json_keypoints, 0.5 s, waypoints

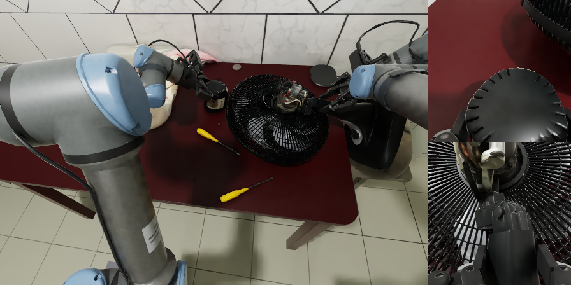R 621 -230 154, 2 64 -76, 100 -3 0, 49. L 719 153 88, 29 -66 -70, -92 -40 0, 82. Camera 66 3 742, 52 15 -84, 15 -99 -8
{"right": {"points": [619.4, -307.4, 245.6, 586.8, -229.0, 154.0, 656.1, -231.0, 153.9]}, "left": {"points": [684.7, 232.0, 171.5, 672.4, 132.7, 87.9, 765.8, 173.6, 87.8]}}

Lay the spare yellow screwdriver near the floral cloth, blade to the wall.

{"right": {"points": [618.7, -307.0, 244.7, 606.2, -229.3, 153.1, 634.8, -229.9, 153.1]}, "left": {"points": [678.2, 241.3, 191.3, 663.4, 140.7, 107.9, 761.9, 183.8, 107.8]}}
